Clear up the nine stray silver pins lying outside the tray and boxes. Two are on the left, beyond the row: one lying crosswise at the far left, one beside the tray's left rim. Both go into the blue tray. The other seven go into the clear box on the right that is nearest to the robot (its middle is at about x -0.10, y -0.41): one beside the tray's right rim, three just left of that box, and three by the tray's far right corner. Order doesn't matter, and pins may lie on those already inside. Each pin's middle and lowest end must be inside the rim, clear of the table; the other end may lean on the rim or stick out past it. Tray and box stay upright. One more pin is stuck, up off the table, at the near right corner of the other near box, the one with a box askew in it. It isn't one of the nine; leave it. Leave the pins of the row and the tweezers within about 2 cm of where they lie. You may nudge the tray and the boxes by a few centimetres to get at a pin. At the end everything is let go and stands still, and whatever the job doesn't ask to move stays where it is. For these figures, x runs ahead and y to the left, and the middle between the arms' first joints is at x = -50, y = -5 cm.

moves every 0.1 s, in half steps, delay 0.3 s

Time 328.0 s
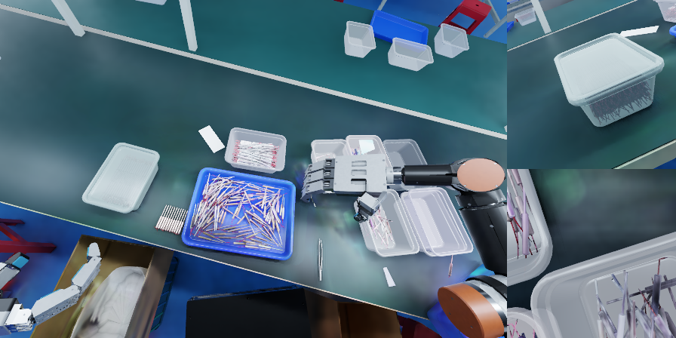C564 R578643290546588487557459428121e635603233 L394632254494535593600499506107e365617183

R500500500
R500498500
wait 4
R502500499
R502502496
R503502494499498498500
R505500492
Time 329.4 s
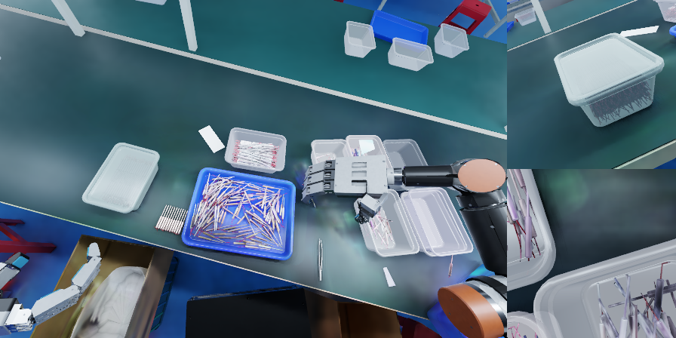C564 R579642288548587487558458430122e635604233 L394632254494535593600499506107e365617183

R510498482499490494500
R511496484499490494500
R517494481499486494500
R514496485499488494500
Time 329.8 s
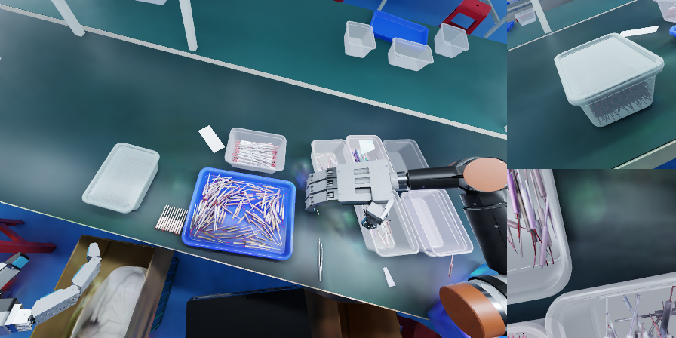C564 R582642284552585491562455436122e636603234 L394632254494535593600499506107e365617183

R512498486500492496500
R513498483499494498500
R515500482499494498500
R510500489
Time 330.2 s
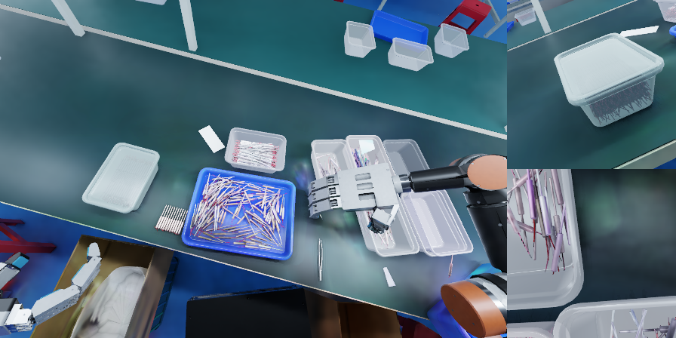C564 R584640280556583495566452442123e636602234 L394632254494535593600499506107e365617183

R508500490
R511500487499498498500
R511500487499496498500
R510500489
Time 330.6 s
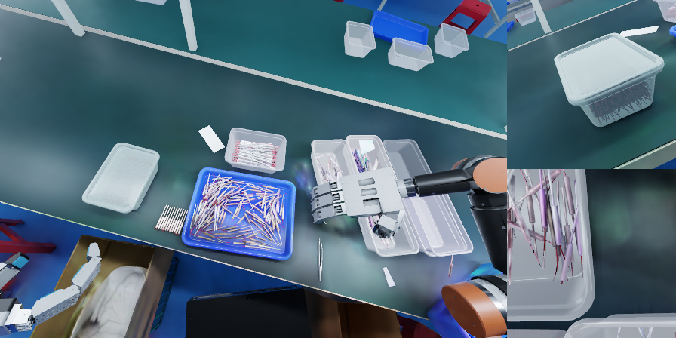C564 R587640277557582497567452444123e638603233 L394632254494535593600499506107e365617183

R510500489500498500500
R507500491
R505500492
R507500491
